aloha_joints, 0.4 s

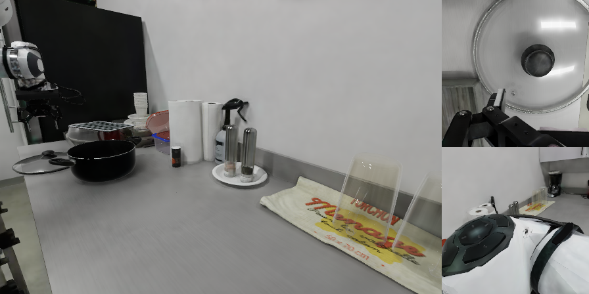R joints 34 41 27 -96 -25 132 -13, 369 571 151, 2 0 -100, -100 8 -2, 88. Camera 268 -613 400, 67 67 -31, 72 -70 4
[0.593, 0.711, 0.468, -1.683, -0.434, 2.301, -0.222, 1.00]

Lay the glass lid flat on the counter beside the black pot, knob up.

[0.574, 0.694, 0.483, -1.703, -0.414, 2.291, -0.231, 1.00]
